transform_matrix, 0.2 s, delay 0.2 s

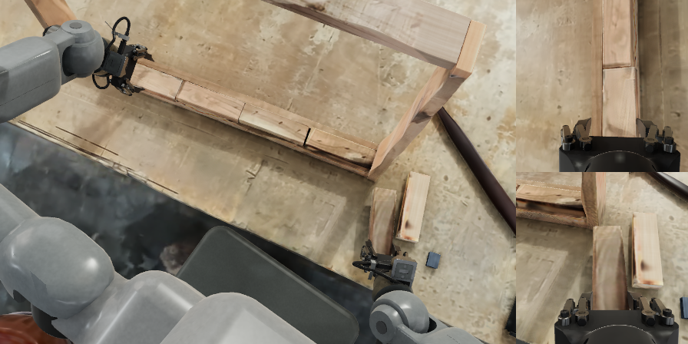R 393 -136 44, 48 24 -84, 44 -90 0, 50. L 412 524 60, 37 -11 -92, -92 -22 -34, 69. Camera 108 -7 1310, 20 14 -97, 57 -82 0
right matrix: 0.755 0.443 0.484 0.393 0.372 -0.897 0.240 -0.136 0.541 -0.001 -0.841 0.044; gripper: 0.050
left matrix: 0.166 -0.916 0.365 0.412 -0.969 -0.221 -0.113 0.524 0.185 -0.335 -0.924 0.060; gripper: 0.069

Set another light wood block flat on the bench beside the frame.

right matrix: 0.664 0.612 0.430 0.329 0.510 -0.791 0.337 -0.074 0.547 -0.004 -0.837 0.069; gripper: 0.009
left matrix: 0.151 -0.925 0.349 0.402 -0.971 -0.205 -0.123 0.507 0.186 -0.321 -0.929 0.091; gripper: 0.074
